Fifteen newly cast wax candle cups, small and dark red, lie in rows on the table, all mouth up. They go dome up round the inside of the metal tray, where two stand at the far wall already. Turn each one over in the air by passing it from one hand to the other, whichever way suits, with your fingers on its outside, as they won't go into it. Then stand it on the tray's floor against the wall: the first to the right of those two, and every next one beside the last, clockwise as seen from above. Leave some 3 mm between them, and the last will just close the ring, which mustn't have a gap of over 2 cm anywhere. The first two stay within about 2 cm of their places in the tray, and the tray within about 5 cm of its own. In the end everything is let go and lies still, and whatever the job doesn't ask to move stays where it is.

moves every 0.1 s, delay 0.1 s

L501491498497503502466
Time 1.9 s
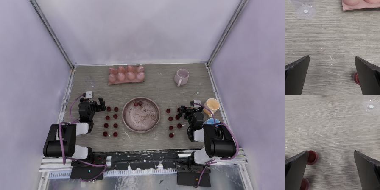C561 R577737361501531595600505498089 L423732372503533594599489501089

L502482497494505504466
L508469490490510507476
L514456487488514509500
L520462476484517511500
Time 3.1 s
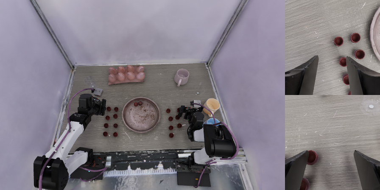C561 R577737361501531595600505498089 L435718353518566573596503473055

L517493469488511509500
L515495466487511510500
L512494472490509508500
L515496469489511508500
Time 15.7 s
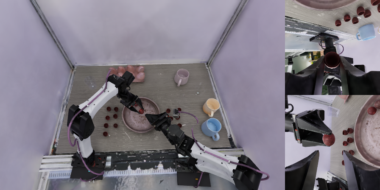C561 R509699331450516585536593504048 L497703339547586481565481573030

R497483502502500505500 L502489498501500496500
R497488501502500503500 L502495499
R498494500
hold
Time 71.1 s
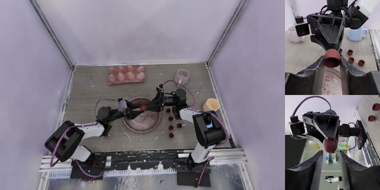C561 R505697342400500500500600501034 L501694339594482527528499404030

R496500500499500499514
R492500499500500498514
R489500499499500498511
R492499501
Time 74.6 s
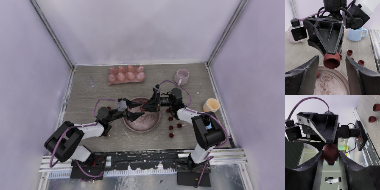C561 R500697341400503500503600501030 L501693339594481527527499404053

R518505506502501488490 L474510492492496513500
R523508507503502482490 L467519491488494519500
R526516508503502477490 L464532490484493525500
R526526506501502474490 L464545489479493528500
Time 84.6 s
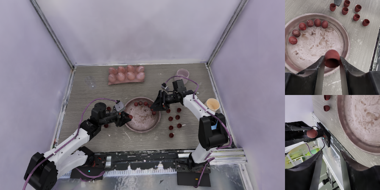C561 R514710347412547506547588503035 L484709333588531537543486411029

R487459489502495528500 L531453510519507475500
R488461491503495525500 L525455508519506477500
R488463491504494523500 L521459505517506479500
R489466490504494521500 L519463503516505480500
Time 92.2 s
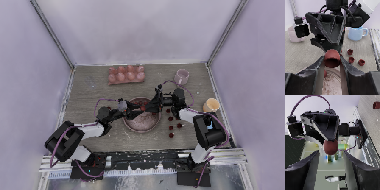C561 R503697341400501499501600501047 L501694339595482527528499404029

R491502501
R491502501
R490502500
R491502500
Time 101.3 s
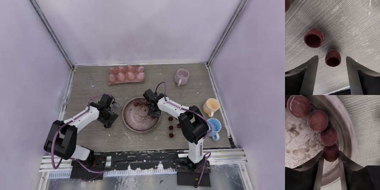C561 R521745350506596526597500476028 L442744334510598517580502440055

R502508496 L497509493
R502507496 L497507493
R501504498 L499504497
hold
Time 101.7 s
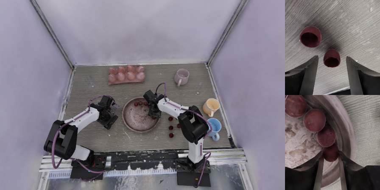C561 R521747349507596526597500476028 L441746332509598515580502440055

hold
hold
hold
hold
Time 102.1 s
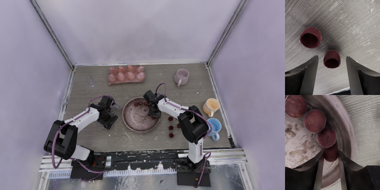C561 R521747349506596526597500476028 L441746333510598516580502440055

hold
R500500499500501500514 L499500499499501500468
R500500499500501500505 L499500499499501500469
L499500499499501500478
R500500499500501500495 L499500499499501500494
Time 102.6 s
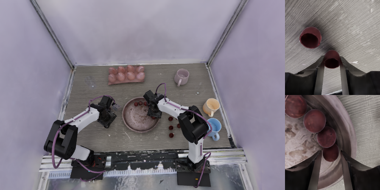C561 R521747349506596526597500476036 L441746333510598516580502440030

L499500499499501500494
L500500499499500499494
L500500499499500500505
R499495501
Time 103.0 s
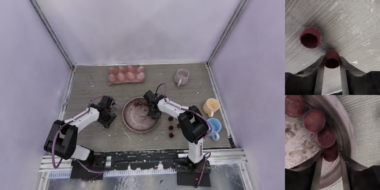C561 R521747349507596526597500475034 L441746333510598516580502440030

R499491502
R499480501 L500493499
R500469501 L500486499
R498463502501498504500 L504475499502502496500
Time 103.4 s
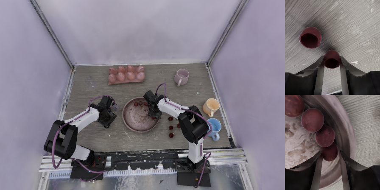C561 R522747348507597525597499475034 L441746332509598515580501440030

R497459504502497509500 L509465503505503492500
R496458502503495516500 L518457508512505485500
R494456502503493522500 L525453510515507481500
R496457501502492526500 L530455510517508478500
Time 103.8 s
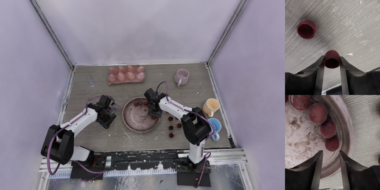C561 R521740348501597525597505475034 L443739330515598516579498438030

R495461500502490528500 L533457509516509476500
R492464499502488530500 L535460508516510476500
R488464499503487531500 L538461509517510475500
R486462499504487531500 L539462509518510474500
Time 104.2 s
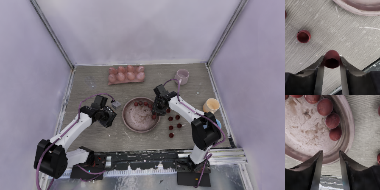C561 R522732348479595523594526477034 L450729331535590527573492433030

R485459500506487532500 L540464509519510474500
R485458499507486532500 L541465507518510474500
R486457499507487533500 L544463508518511473500
R485456499507487533500 L545461508519510472500
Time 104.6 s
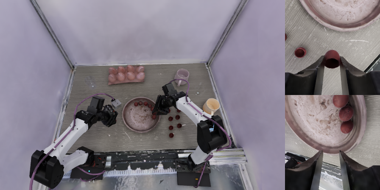C561 R521726347455587520586548481034 L459722333554577535565488425030

R485455498508487533500 L545460509519510471500
R484453497508486533500 L545458508519510471500
R485452496509486534500 L546455509520510471500
R485451496510487534500 L547453509520510470500
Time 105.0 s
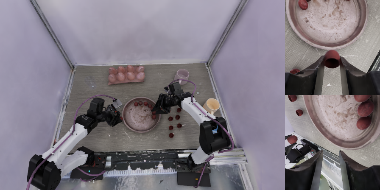C561 R518719347434573516572568485034 L469716334571559538556485418030

R486451494510487534500 L546452508521509470500
R485450493510487534500 L545450508521509469500
R484448494510488535500 L545449507521509469500
R484449493509489535500 L544450508521509470500
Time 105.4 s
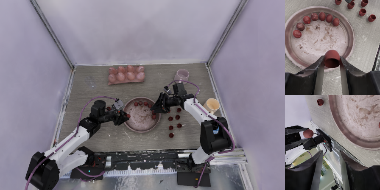C561 R515713346416554512553584490034 L480710335585536539546486412030

R485451493509489533500 L540451506520509471500
R488454495509490528500 L532453505519507475500
R490457496510491525500 L526454504518506476500
R491462495510491523500 L522456502517505478500
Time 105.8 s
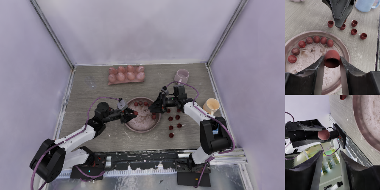C561 R510707345406532509531595491034 L491706338592516535537488408030

R491468493509491521500 L519461500516505479500
R493470493508491519500 L516465498514505481500
R494474494508491515500 L511467497512504484500
R494479493507491513500 L509468497511503485500
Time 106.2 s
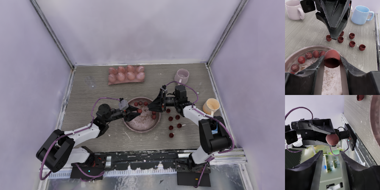C561 R508702345402516509516599494034 L496702339595502533533492406030

R494483491507491511500 L509469497511503486500
R494486490507492511500 L510474497510503487500
R494487490506492511500 L510477496509504487500
R496487491507493509500 L507476496508503489500
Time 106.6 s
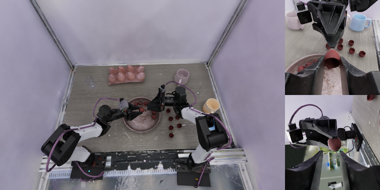C561 R506700345400507507507600494034 L499700340595493530530495405030

R497487491507493506500 L504475496508502490500
R499487491508494504500 L502474495507501491500
R500489491507494503500 L501476496506501492500
R500491492506495502500 L501480496505501493500
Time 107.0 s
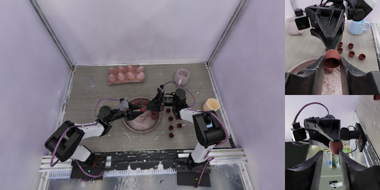C561 R505699345400502505502600495034 L500699340595489529528497404030

R500493492506495501500 L500482497505501494500
R500495493505496501500 L500484497504500495500
R500496495504497501500 L500488498503500496500
R500497498503498500500 L500492498
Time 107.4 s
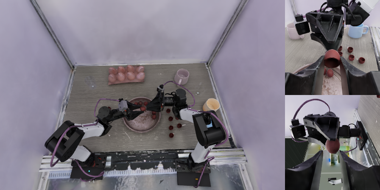C561 R505698343400501502501600498034 L501695339595484527527498404030

R500498500 L499495500
L499498500
R500499502
R500498502
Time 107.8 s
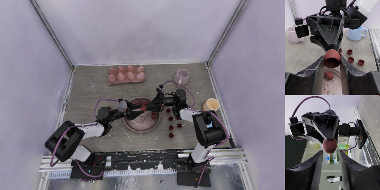C561 R505697342400500500500600499034 L501694339595482527527500404030

R500498502
R500497502
R500496502
R500495502
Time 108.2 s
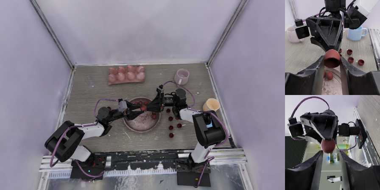C561 R505698342400501500501600498034 L501694339595482527527500404030

R500496501
R500497501
R500498501
hold
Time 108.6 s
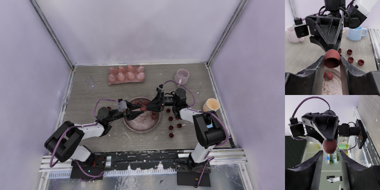C561 R505697343400501500501600499034 L501694338595482526527500404030

hold
hold
R496500499500501501514
R493501497501501501514
R490501495500501500511
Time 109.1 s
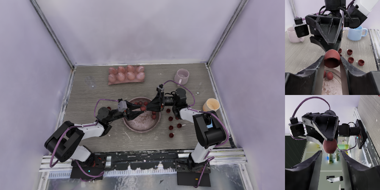C561 R505697342400501500501600500042 L501694339595482527527500404030

R492502496
R493503497
R493504498
R492505498
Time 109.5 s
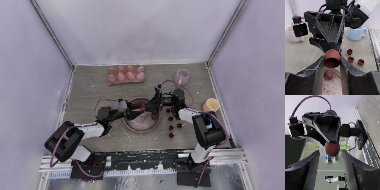C561 R503696341400500500500600502047 L501694339595482527527499404030

R491505497
R494505498
R497505499
R499505500
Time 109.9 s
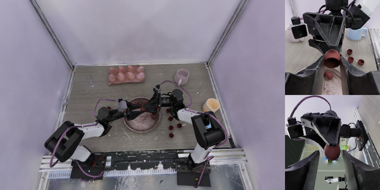C561 R500696341400500499500600502047 L501694339595482527527499404030

R500505500
R500505499
R500505498
R500505497
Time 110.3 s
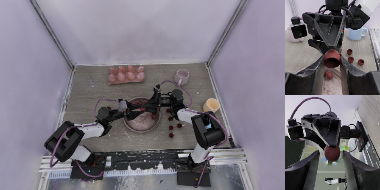C561 R500696341400500501500600502047 L501694339595482527527499404030

R500505497
R500503498
hold
hold
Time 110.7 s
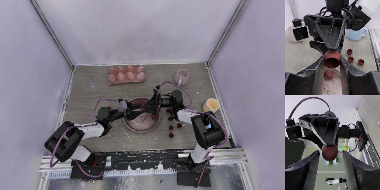C561 R500697341400501501501600500047 L501694339595482527527499404030

hold
R500500500500499500476
R500500500500499500475
R500500500500499500482
R500500500500499500493
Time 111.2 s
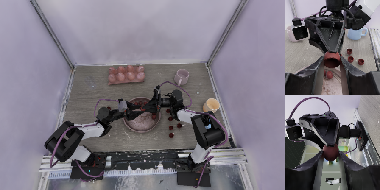C561 R500697341400501501501600500030 L501694339595483527527499404030

R500501500500500500493
R500500501500500500493
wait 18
R501500501 L499499500500500500526
R502501501 L498499500500500500526
R506502502499501497490 L491500499498499503521
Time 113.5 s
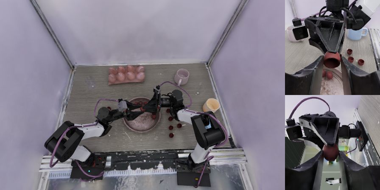C561 R500697341400501501501600500030 L501694339595482527527499404044

R510502502499502495490 L484503498496498506500
R516505503498505488504 L474510499491496512500
R522505503499508482500 L467522502486493519500
R524507503500510477500 L464537505481491524500
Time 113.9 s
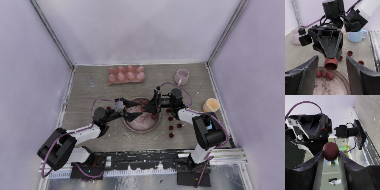C561 R502700342400508502508600494030 L496688338594482529530501405055

R523515500499511474490 L464547505477491528500
R521528497496511472490 L465553506474492529500
R520537494493512471504 L465551507474492529500
R519536495494512471500 L465546505475492528500
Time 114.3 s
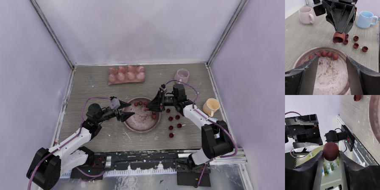C561 R507702344405529512528596492030 L485694340591504541541495409055

R518531496496511471500 L464544502476492527500
R515526497498511472490 L463542501477492527500
R513524497499510472490 L461541501478491527500
R511524495498510472504 L461540501478491526500
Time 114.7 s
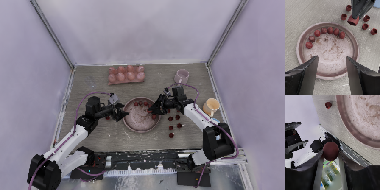C561 R512712344419555520552583480030 L476702342583531546551488415055

R511523496498510472500 L461541501477491526500
R511523498499511472500 L460541500477491526500
R511523499498512472490 L460539500478491526500
R511524500497513473490 L461537500479491525500
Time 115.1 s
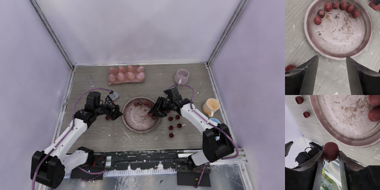C561 R513720342438575523570566474030 L466711344569556545562486423055

R511524501496514473504 L461536499480491525500
R512528502495515472500 L461535499480491525500
R512531500494515472500 L461534499480491525500
R512530499495515472490 L463533500481491524500
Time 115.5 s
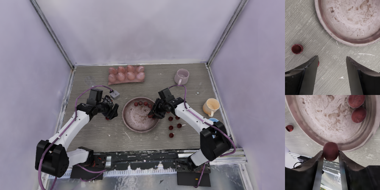C561 R514726342461588526581547465030 L456720346551576540571488431055

R513526499496515474490 L465531499482491522500
R513520500497513478504 L471524496485493518500
R513516500498512480500 L476520495486493516500
R513513500498511482500 L480516496487494515500
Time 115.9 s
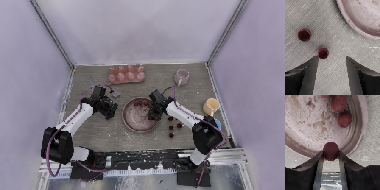C561 R515733341484595525586526456030 L448729347533589532578493438055

R511512499498510483490 L483515496487494514500
R510510498498508484490 L485514495487494512500
R511507497498506488504 L488509492489495509500
R511506497499506489500 L491508491490495508500
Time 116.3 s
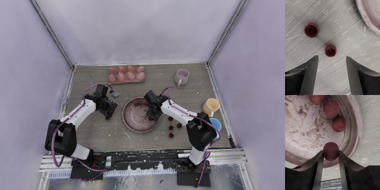C561 R516736342498597524585514450030 L444733349521594527582498442055

R511506497499506489500 L493508491490495507500
R509507498499506488490 L494510491490495508500
R508508497498505488490 L494511491489495508500
R509507496498505489504 L494509490490496508500
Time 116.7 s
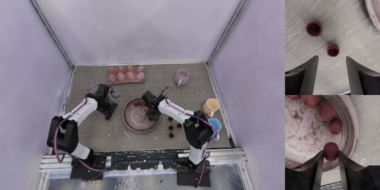C561 R516738342506597523584508446030 L443735349515596524583501445055

R510504496499504491500 L495505491491497506500
R510502497500503493500 L495503491492497504500
R509501497500502494490 L496501491493498503500
R508501497500502495490 L496501490493498502500
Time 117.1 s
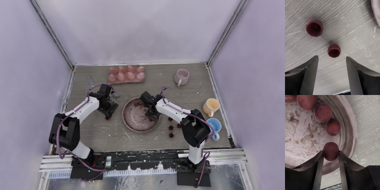C561 R517739342511597522583503444030 L442737349511597522584503446055

R507501497500501495504 L497502490493498502500
R506501498500501496500 L497502490493498502500
R504501498 L497502491493498502500
R503501499500500499490 L497501492495499502500
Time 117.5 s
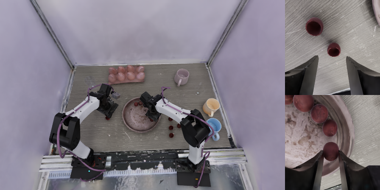C561 R518739341514597522583501444030 L442737348510598519585502447055

R501500500 L498501494497500501500
R500500500500500500504 L498500496
hold
hold
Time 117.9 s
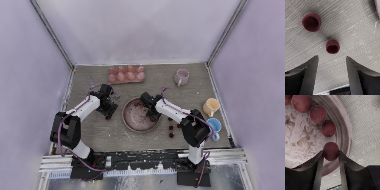C561 R519739341515596522582500443030 L441737346508598516585501448055

R500501500500500500490
hold
R500505499500500500504 L501506500
R500510499 L501512500
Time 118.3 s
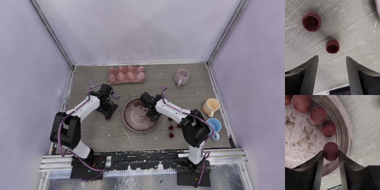C561 R519739341515596522582500443030 L441737346508598515585501448055

R500514499 L501517500
R500517499 L501520499
R501517498500500500490 L501520498
R500516498500500501504 L501519499
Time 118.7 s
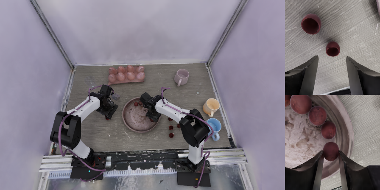C561 R519741341515596522582500443030 L441740347509598516585501448055

R500514499 L501518499
R500513499 L501517499
R500514499500500501490 L501517498
R500514499 L500517498
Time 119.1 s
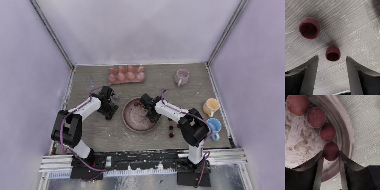C561 R519743341515596522582500443030 L441742347509598517585501448055

R500512499500500500504 L500515497
R500509499 L500513497
R500507498 L500510497
R501506498 L500509497
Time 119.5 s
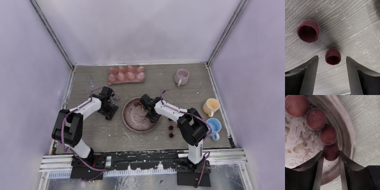C561 R519745341515596522582500443030 L442744347509598517585502448055

R501506498 L500509496
R501506498 L500509495
R501505498500500501490 L500508496
R500503500500500501504 L500505497
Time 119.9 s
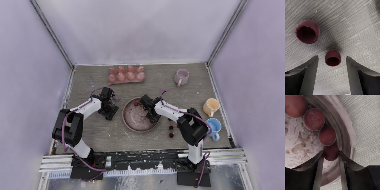C561 R519746341515596522582500443030 L441746347509598516585501447055

L501502500
hold
R499499500500500500490
hold
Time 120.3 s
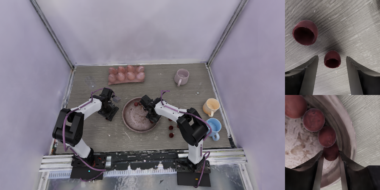C561 R519747341515596522582500443030 L441747346509598516585501447055

R500499499499500500504
hold
R500499500500500500514 L500499499499500500468
R500499499499500500505 L500500499499500500468
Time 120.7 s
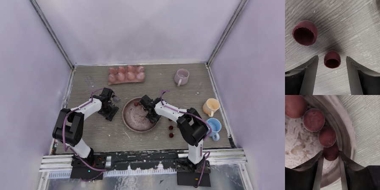C561 R519747341515596522582500443030 L441747346509598516585501447051

L500499499499500500477
R500499500499500500495
hold
hold
